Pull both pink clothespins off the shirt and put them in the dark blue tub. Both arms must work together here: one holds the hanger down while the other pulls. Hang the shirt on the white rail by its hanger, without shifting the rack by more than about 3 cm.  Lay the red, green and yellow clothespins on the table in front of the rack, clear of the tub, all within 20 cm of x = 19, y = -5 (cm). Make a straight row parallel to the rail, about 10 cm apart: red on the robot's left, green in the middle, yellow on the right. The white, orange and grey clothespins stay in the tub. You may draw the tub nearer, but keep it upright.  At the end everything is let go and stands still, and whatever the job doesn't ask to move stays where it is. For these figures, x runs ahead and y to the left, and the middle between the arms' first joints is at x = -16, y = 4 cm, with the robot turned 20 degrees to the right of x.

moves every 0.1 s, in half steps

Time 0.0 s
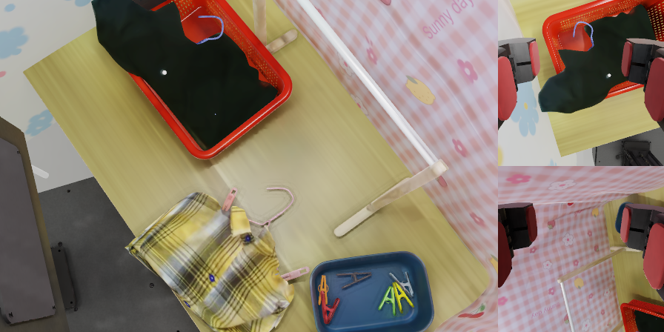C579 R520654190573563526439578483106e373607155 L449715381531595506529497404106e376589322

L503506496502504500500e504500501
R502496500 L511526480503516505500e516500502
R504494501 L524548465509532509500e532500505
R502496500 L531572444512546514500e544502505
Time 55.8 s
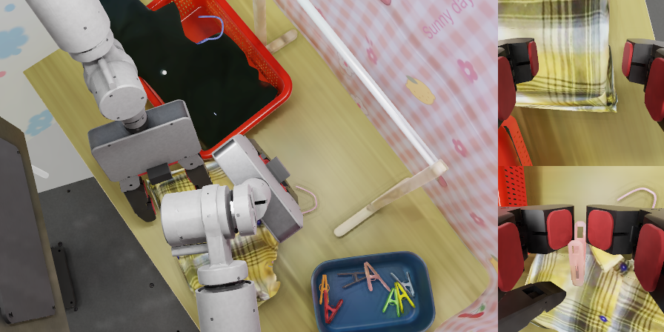C579 R507769300511595528560517422003e496670200 L457785287512593467405501470106e436615340

R527516470493512493498e502496498
R541522456491520491498e503494496
R554524442492526487498e505494493
R563522433491530482498e505494493
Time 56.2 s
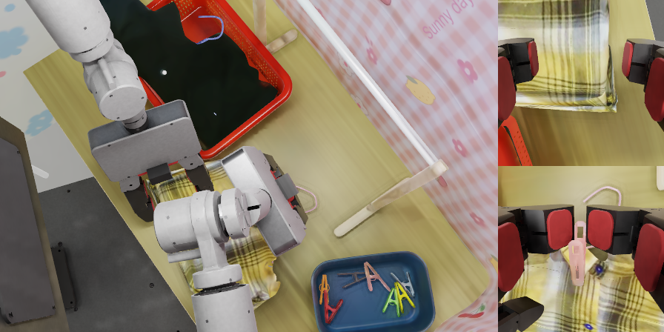C579 R514773292520596521550509414003e497669199 L457785287512593467405501470106e436615340

R570520426491532480498e505492495
R579514421494534477498e505490493
R584506418496534473498e506488491
R586498418498534473498e505486493
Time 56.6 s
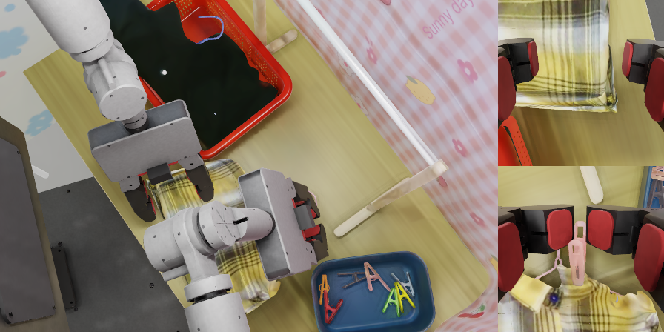C579 R530777275539592509527498404003e498667198 L457785287512593467405501470106e436615340

R587492421500534472498e505486493
R582484426505532470498e505488495
R580478430507530471498e505486493
R572474438508526473498e505486495
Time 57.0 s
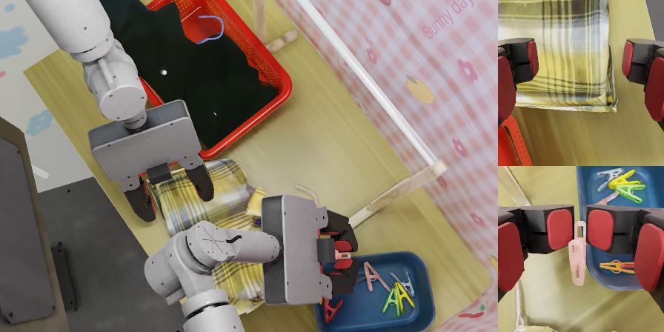C579 R550773257560580498499498400003e500664196 L457785287512593467405501470106e436615340

R565472445508520475498e503488494
R556474454508516477498e503490496
R544476464507514481498e502492498
R530480476506510487498e500494498
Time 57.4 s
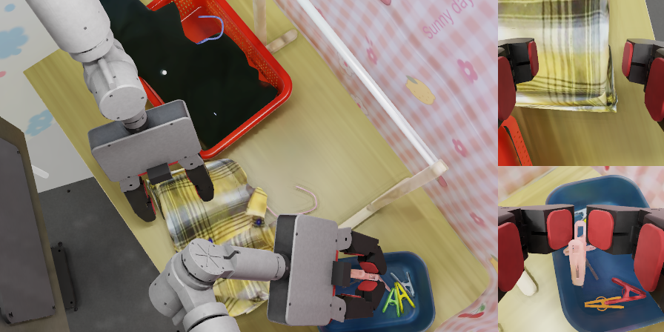C579 R560768247571570494487505401003e500662195 L457785287512593467405501470106e436615340

R518488487503506492498e502496498
R507496495e500498498
hold
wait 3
R500512500504504501498
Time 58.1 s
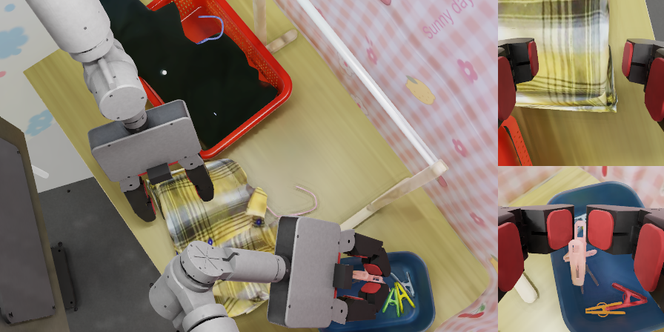C579 R561767247572569494486506401003e500662195 L457785287512593467405501470106e436615340

R500524498506508501498
R501528496506512503498
R501530496506512503498
R500524498504510501498e496542499
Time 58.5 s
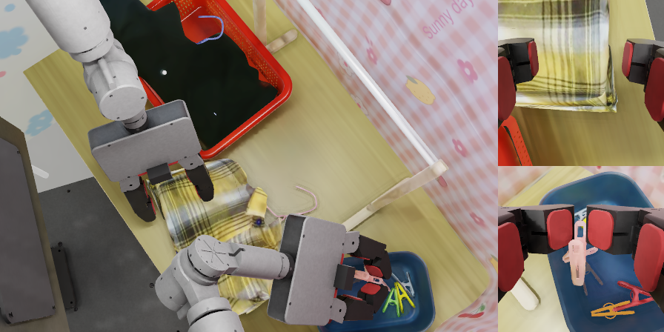C579 R562772246571569491478510403003e499666196 L457785287512593467405501470106e436615340

R498526498504508501498e496546497
R500528498504508503498
R500526498504506503498
R498518500
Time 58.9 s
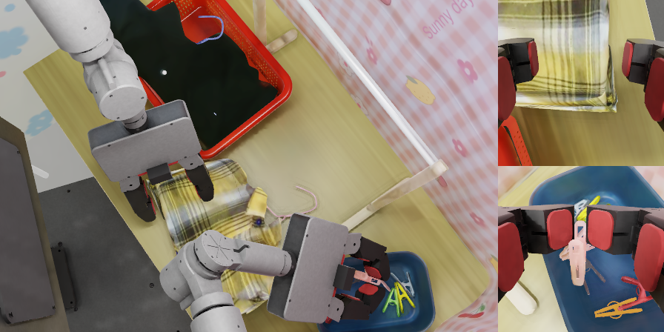C579 R563777245570570489473512405003e498673196 L457785287512593467405501470106e436615340

R498512500e497526495
R500504500500500500540e497524495
R500500502500500500540
R500494498498500500540
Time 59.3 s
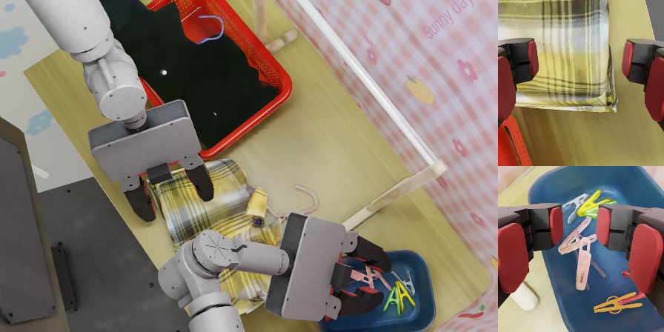C579 R562778246570571489473513405052e498676196 L457785287512593467405501470106e436615340

R500488500500500500540
R500484500500500500540
R500480502500500500528e501506494
R493480495500500500512e504508488
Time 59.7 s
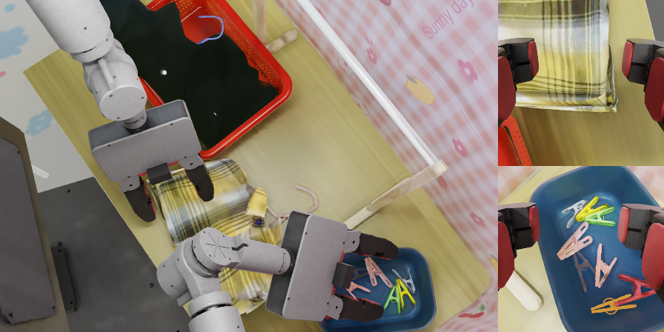C579 R562774246570570489473513405105e498675195 L457785287512593467405501470106e436615340

R488478488
R483482489
R483484489
R482482487
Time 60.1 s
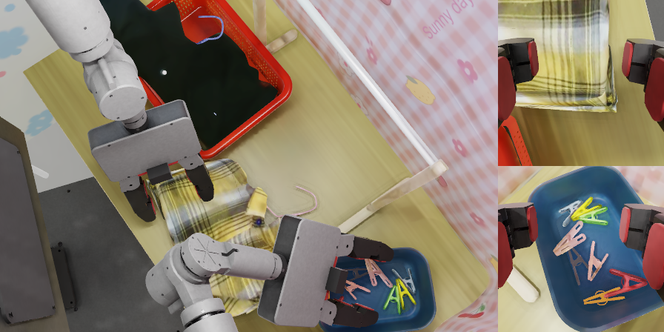C579 R558771244570570489473512405106e499675193 L457785287512593467405501470106e436615340

R482484487
R483486489e501508492
R491494494e501512494
hold
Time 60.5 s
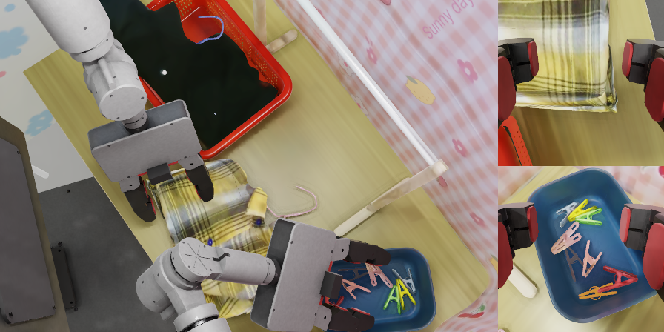C579 R556768242570570489473513405106e500675192 L457785287512593467405501470106e436615340

hold
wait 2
L500496500e499498504
L498484502e490484498
L497468504500504500500e473468490
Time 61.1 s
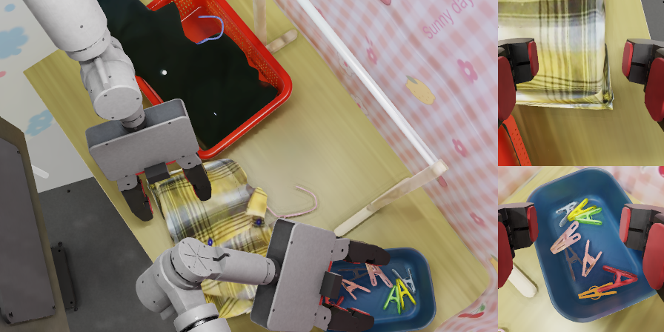C579 R556769242570570489473513405106e500675192 L456783287511594466404501471106e434613340

L495452507e456452481
L488442512502502500500e443442475
L481432517506500503500e428436468
L474430526508500503500e416436465
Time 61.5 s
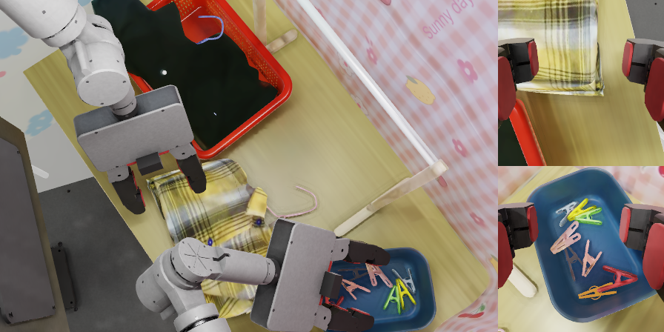C579 R556769242570570489473513405106e500675192 L453770290509594468404500471106e421601335

L468430535510500504500e403440458
L461430542512498504500e394446455
L454432549514496504500e386456454
L449438555515494504500e384468451
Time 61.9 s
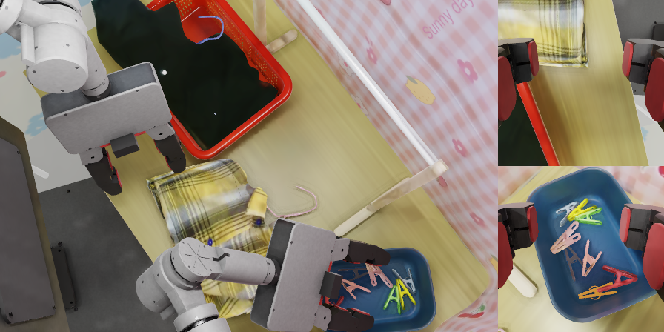C579 R556769242570570489473513405106e500675192 L445757297507597475405499470106e402591327

L449444557515492504500e386480452
L449454555514490504500e395492457
L451460551514488502500e401500460
L456466546514488502500e412506466
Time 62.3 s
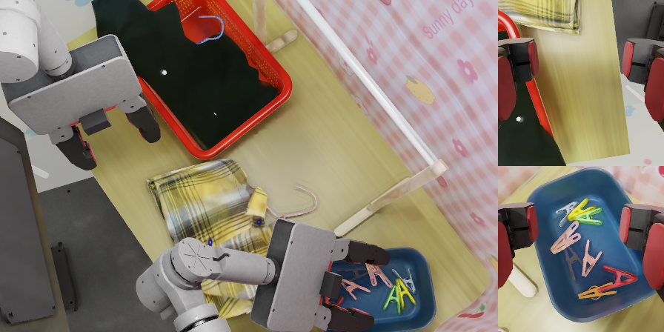C579 R556769242570570489473513405106e500675192 L433746310505599487408500462106e379589317

L464472539512490502500e429510473
L473480528508494501500e449510480
L483488516e470508487
L495496505e486502496
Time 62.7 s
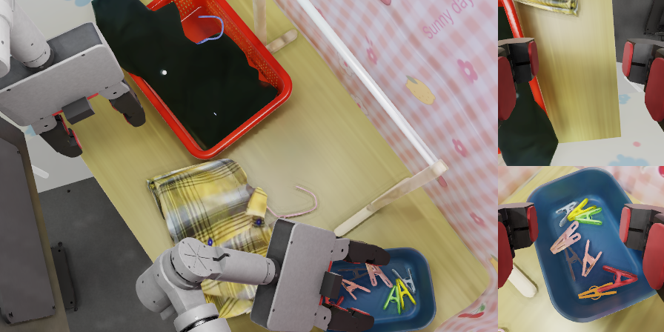C579 R556769242570570489473513405106e500675192 L428743315504600492409501458106e369591313

hold
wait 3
R498500502e500500500
R493504505497498506500e500502502
R485510508496498514500e498506500
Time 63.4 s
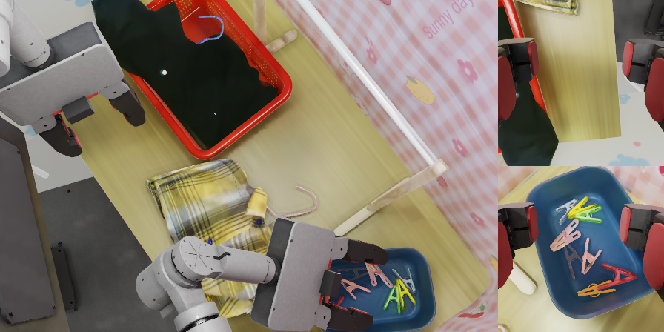C579 R555769243568572489473511404106e500675192 L428743315504600492409501458106e369591313

R475516514495496517500e498508502
R467520519494494523500e496510501
R459520526496492528500e496510501
R452518533497490532500e496510501
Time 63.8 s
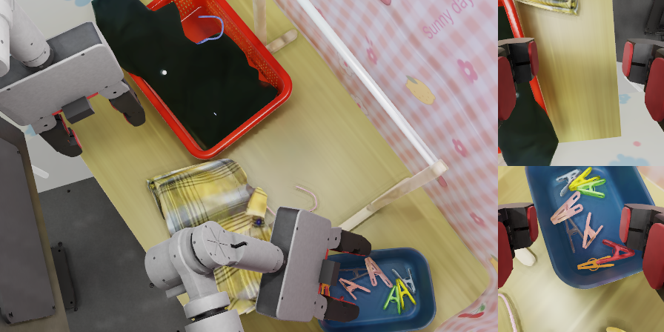C579 R547773248555583489477503403106e499677192 L428743315504600492409501458106e369591313

R447516538499486534500e496512501
R442514546502482537500e496512499
R439508551506480537500e498512500
R441502555508480538500e498510502
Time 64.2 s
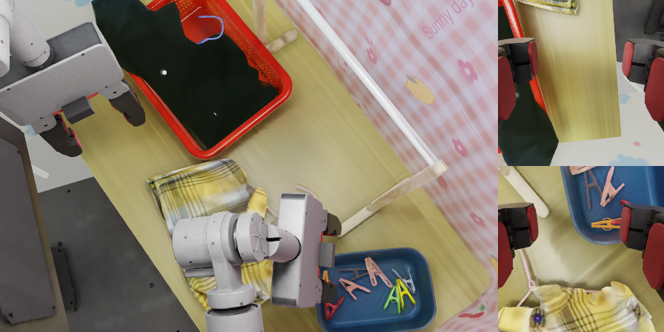C579 R535775258532595497491500400106e498680193 L428743315504600492409501458106e369591313

R443494556511478534500e497508504
R444488560515476533500e498508500
R451482557518478529500e498508500
R457478552518480525500e500506500
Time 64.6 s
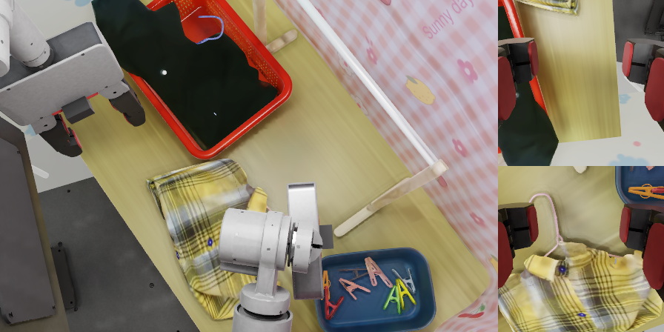C579 R525772270509599511507511401106e498681194 L428743315504600492409501458106e369591313

R462476549517482521500e500504502
R471478540516486517500e499502504
R481482529512488512500e500502502
R489490517507494505500e500500502
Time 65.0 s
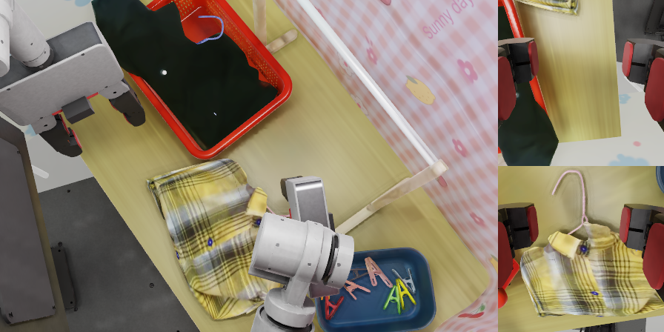C579 R520768277497598521515522403106e498682194 L428743315504600492409501458106e369591313

R495494507e500500502
hold
hold
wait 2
R502512502500500500479
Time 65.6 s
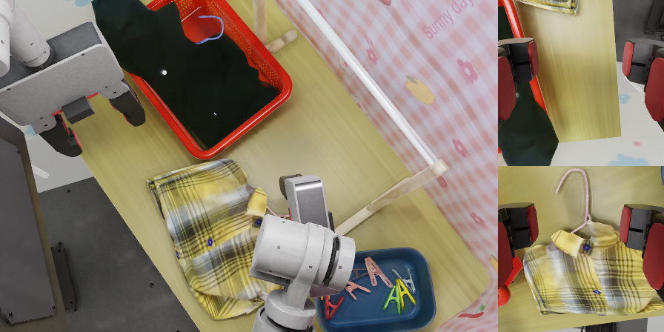C579 R519768278497597522515523404092e498682193 L428743315504600492409501458106e369591313

R503524505500500500479
R505528507500500500506
R505526507
R505524507500502500481
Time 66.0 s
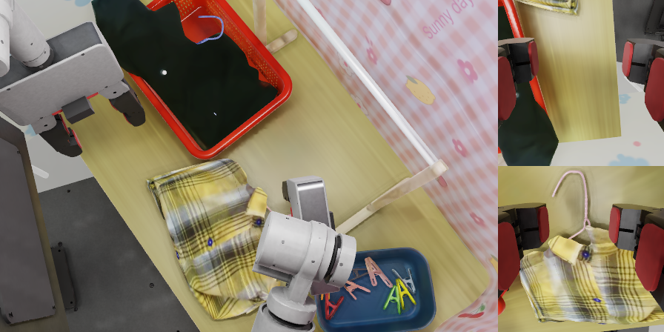C579 R520773278497597522514522404066e497684194 L428743315504600492409501458106e369591313

R503526507500502500485
R503528507500500500517
R505526507
R505524507500502500489
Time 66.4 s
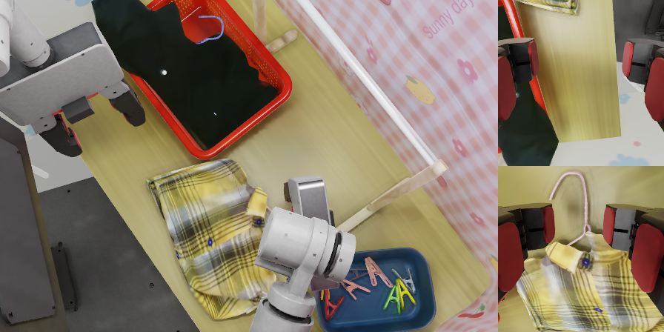C579 R521778280497597522514522403056e495686195 L428743315504600492409501458106e369591313

R505526507500502500477
R505528507
R505524507500500500507
R503524505500500500484
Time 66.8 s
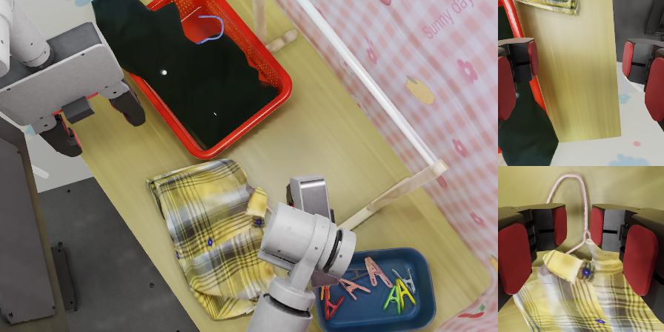C579 R522784281497597522513522403025e494687196 L428743315504600492409501458106e369591313

R503526505500500500492
R503528505500500500520
R501518504
R500518502500500500507
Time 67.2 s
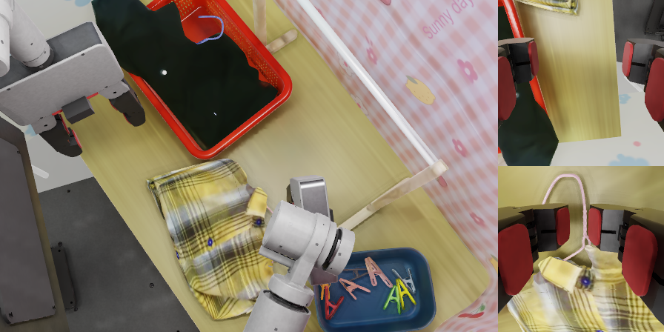C579 R523788281497597522512522403032e493688197 L428743315504600492409501458106e369591313

R500524502500500500509
R500520500
R500518500500500500506e503498496
R500522500500500500489e500500498
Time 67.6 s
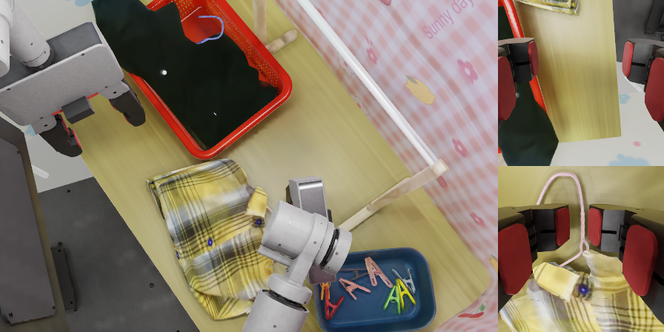C579 R522793282497598522513522403022e493689198 L428743315504600492409501458106e369591313

R500522500500500500484
R500518500
R500512502500500500496
R500506502500500500493
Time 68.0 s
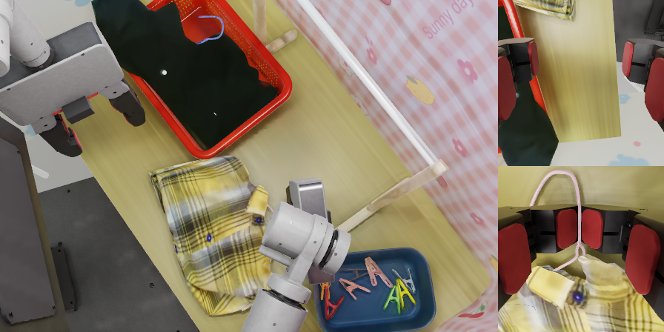C579 R523796282497598522512522403003e492690198 L428743315504600492409501458106e369591313

hold
R500498500
R500494500
R500490500
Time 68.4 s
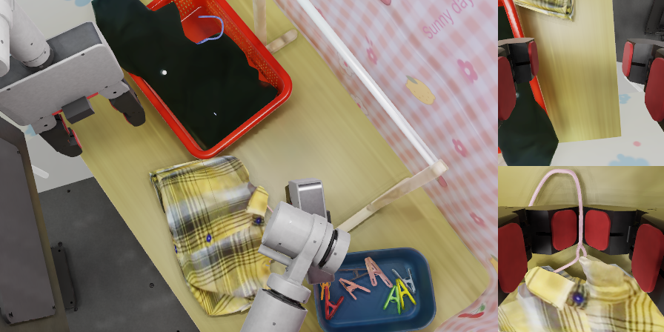C579 R522796282497598522513522403002e492690198 L428743315504600492409501458106e369591313

R500482500
R500474500
R500470500
R500470498
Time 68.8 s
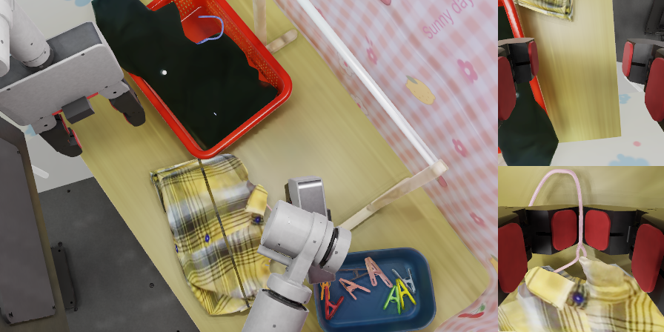C579 R522791282497598522513522403002e493688198 L428743315504600492409501458106e369591313

R500478500
R500478500
R500474500
R502470502
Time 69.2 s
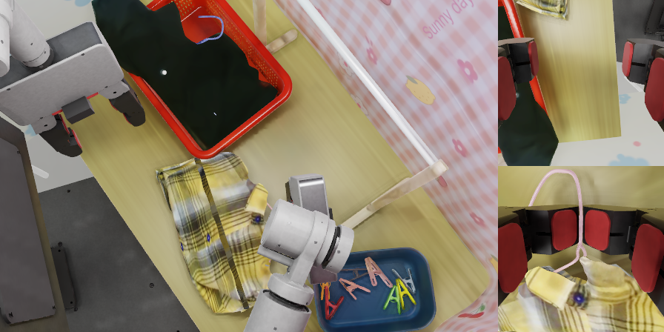C579 R522786282497598522513522403002e494686197 L428743315504600492409501458106e369591313

R500470500e511478496
R500470500e511478494
R500480500
R500480500
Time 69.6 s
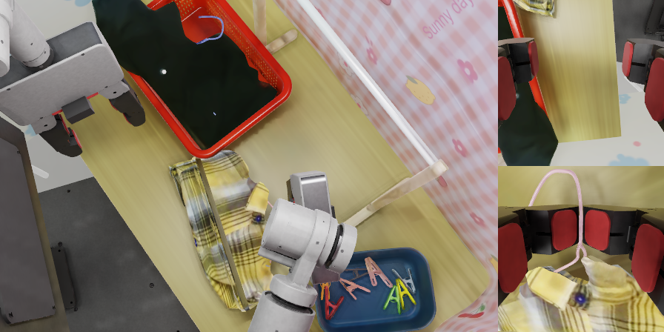C579 R522781282497598522513522403002e496682197 L428743315504600492409501458106e369591313

R500474500
R500470500
R500472500
R500472500
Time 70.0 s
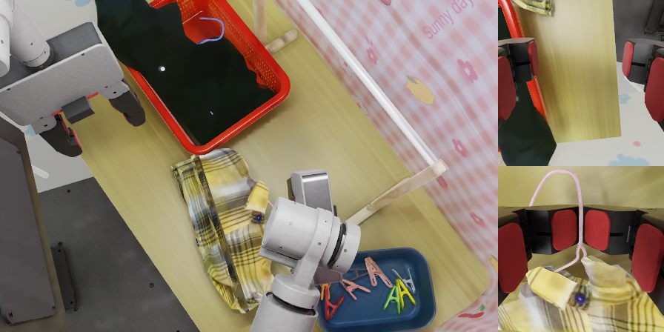C579 R522776282497598522513522403002e496680197 L428743315504600492409501458106e369591313

R500482500
R500480500
R500474500
R500476502
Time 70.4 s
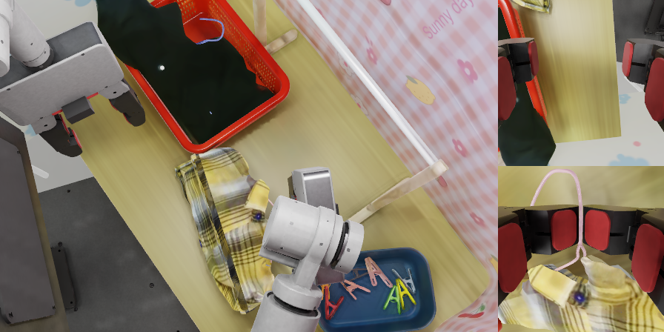C579 R522771282497598522513522403002e497678197 L428743315504600492409501458106e369591313

R500488500
hold
hold
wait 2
R499496494
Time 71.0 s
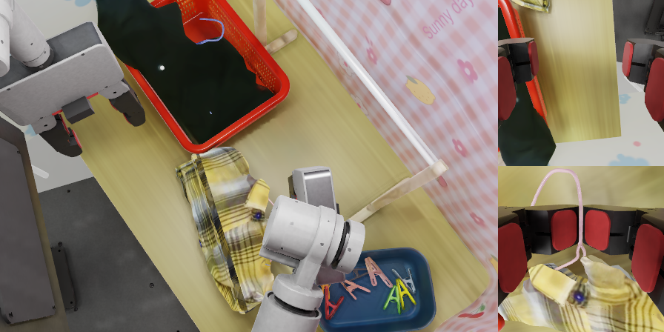C579 R522770282497598522513522403002e497677197 L428743315504600492409501458106e369591313

R500494486
R501494482
R502494484
R502496486
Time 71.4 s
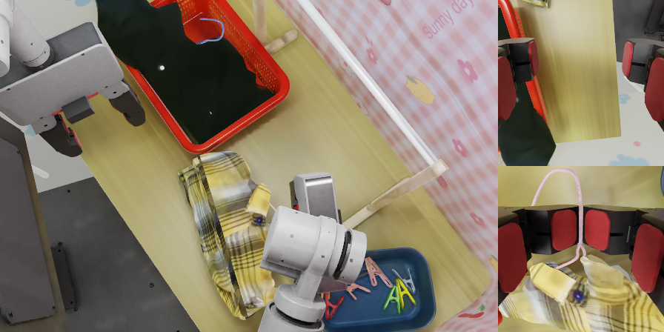C579 R523768279497598522513522403002e499678194 L428743315504600492409501458106e369591313

R502496488
R500496490
R500496490
R500498490
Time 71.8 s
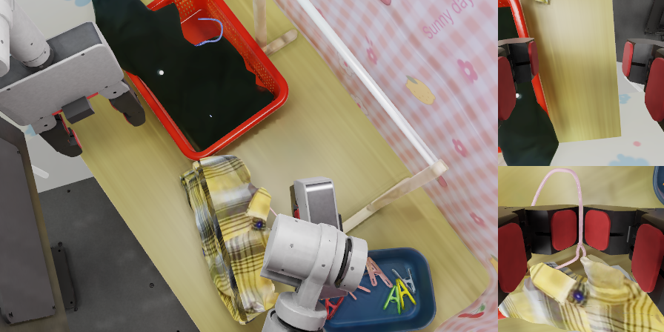C579 R523767276497598522513522403002e499678192 L428743315504600492409501458106e369591313

R502498490
R501498492
R501496494
R501498496
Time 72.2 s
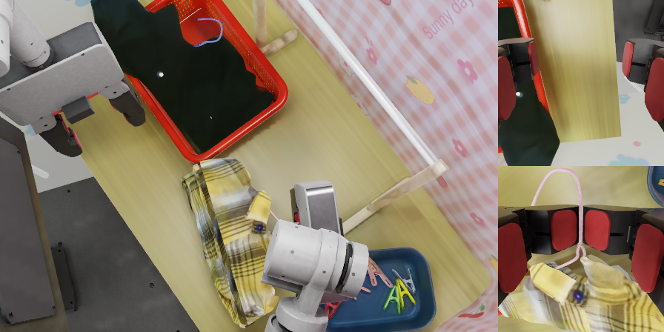C579 R523767275497598522513522403002e500678191 L428743315504600492409501458106e369591313

R501498496
R501498494
R499498494
R501498494
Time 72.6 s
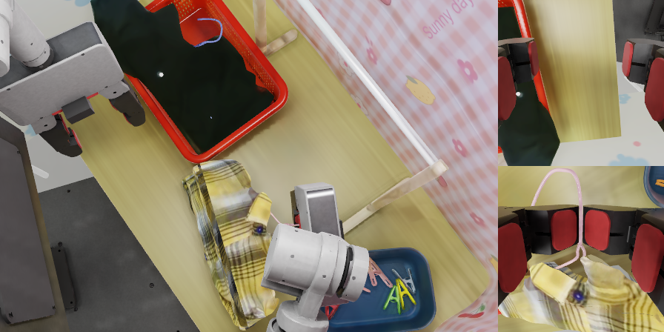C579 R523766274497598522513522403002e500678190 L428743315504600492409501458106e369591313

R501498494
R501498492
R501498492
R501498492
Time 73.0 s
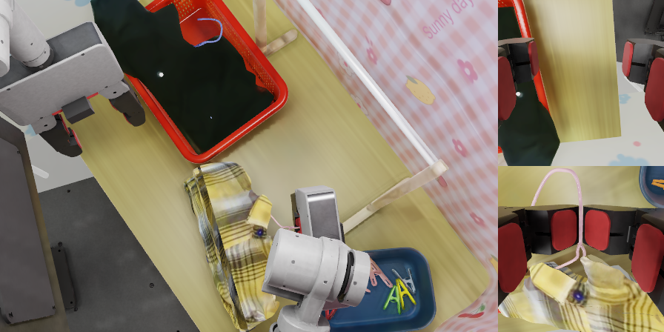C579 R523766273497598522513522403002e501679188 L428743315504600492409501458106e369591313

R501498496
hold
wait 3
R505488505501500496498e502492502
R517452521502502488498e503470509
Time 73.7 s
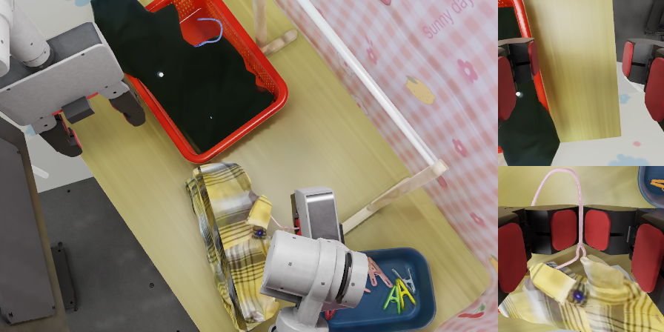C579 R524764273499598522513522403002e501676189 L428743315504600492409501458106e369591313

R530406541502502474498e503438521
R540366557504504462498e499408530
R537342560505506456498e493388531
R531320560506506448498e481370533
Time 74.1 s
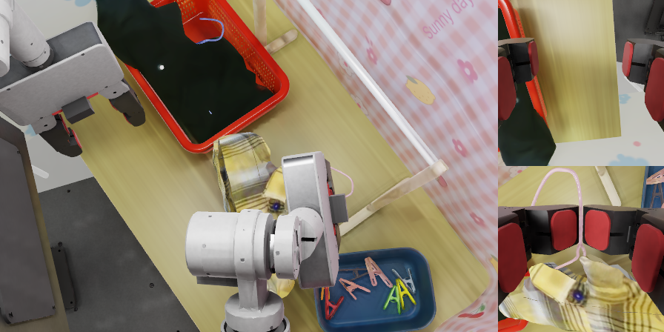C579 R531740282522595523514521403002e501661193 L428743315504600492409501458106e369591313

R522318550509506445498e469368530
R512318540511506443498e456368525
R506332529511508445498e444376522
R499352518510506449498e438390519
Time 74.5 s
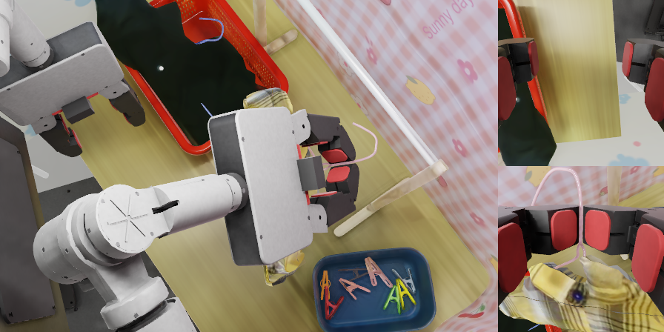C579 R534703292559576528517522404002e493634198 L428743315504600492409501458106e369591313

R497380508510504459498e444414511
R498408500507504469498e452436507
R500448500503504480498e469464507
R500480500501502492498e487486504
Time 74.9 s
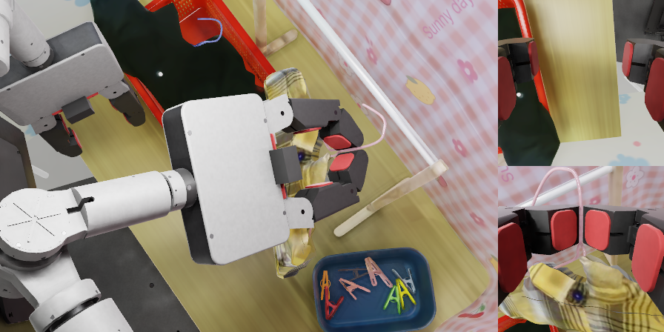C579 R533683293576558529520522404002e483620200 L428743315504600492409501458106e369591313

hold
hold
hold
hold
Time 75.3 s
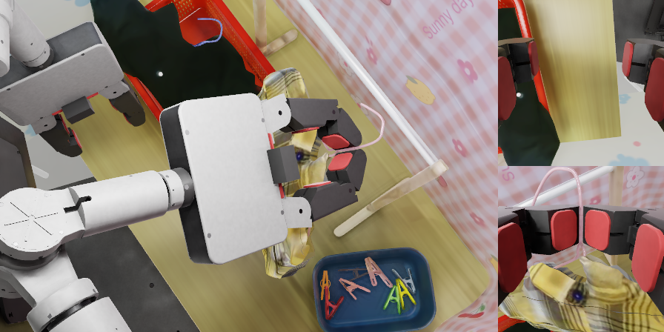C579 R533683293576558529520522404002e483619201 L428743315504600492409501458106e369591313

hold
hold
hold
hold
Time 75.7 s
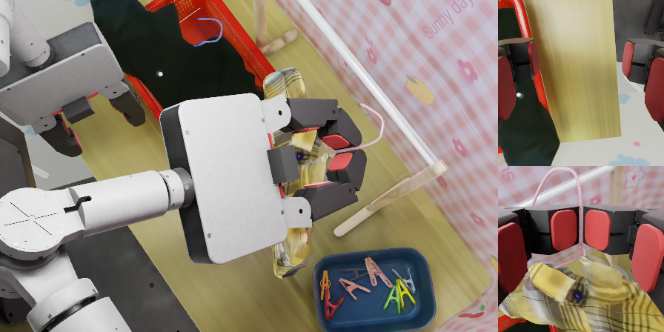C579 R533683293576558529520522404002e483619201 L428743315504600492409501458106e369591313

hold
hold
hold
hold
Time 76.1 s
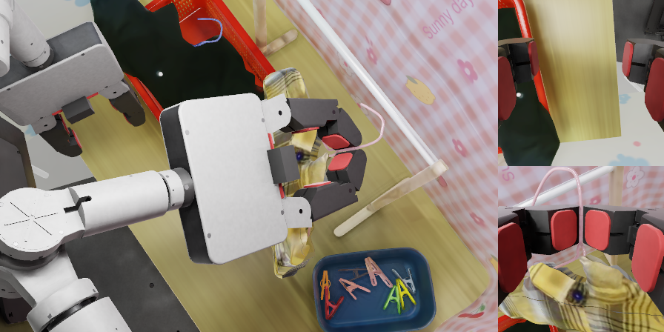C579 R533683293576558529520522404002e483619201 L428743315504600492409501458106e369591313

hold
hold
hold
hold
